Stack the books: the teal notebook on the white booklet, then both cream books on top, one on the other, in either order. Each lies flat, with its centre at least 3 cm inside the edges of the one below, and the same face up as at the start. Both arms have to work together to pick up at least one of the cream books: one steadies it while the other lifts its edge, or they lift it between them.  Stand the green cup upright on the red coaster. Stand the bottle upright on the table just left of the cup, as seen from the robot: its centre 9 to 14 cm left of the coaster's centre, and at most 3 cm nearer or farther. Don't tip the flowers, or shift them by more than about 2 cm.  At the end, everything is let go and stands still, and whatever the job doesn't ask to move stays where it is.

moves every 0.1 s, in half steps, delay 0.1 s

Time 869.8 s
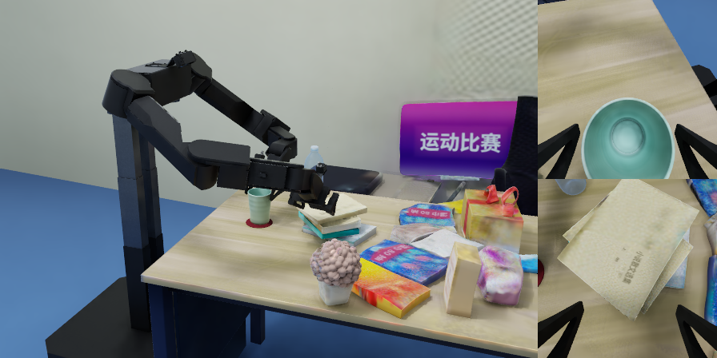C520 R535674666531579554587500451099e452615620 L489677707459569440418500557100e495635808

L540454562502494498500
L532456571498492500500
L531460577496488499500
L518472558498490500500
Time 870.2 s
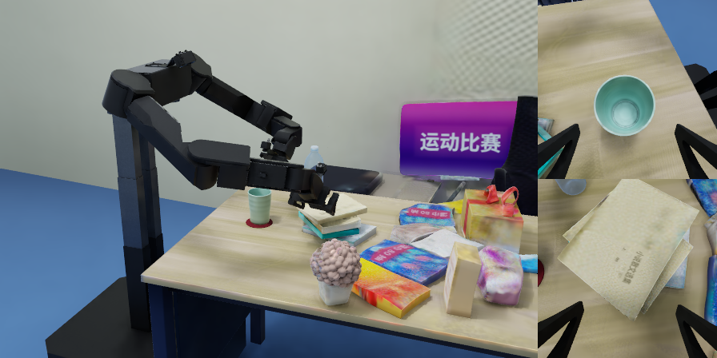C520 R535674666531579554587500451099e452615620 L493669717460568438416500554100e494628817

L512480559498486502500
L503476565493484505500
L508482570496486501500
L517480576498482500500
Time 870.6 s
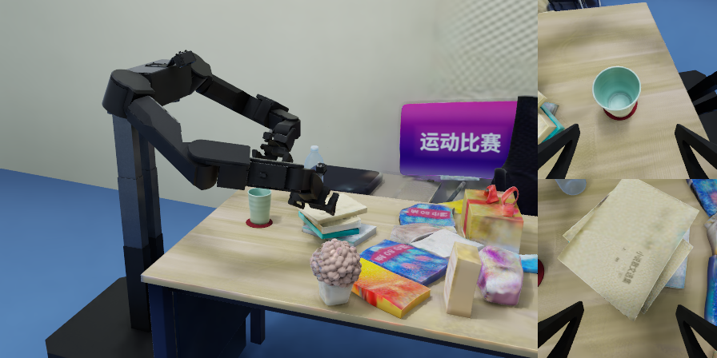C520 R535674666531579554587500451099e452615620 L494666728464566434412499547100e489624828

L514472569494482501500
L508478568496484501500
L517480574498482502500
L518472570494480501500
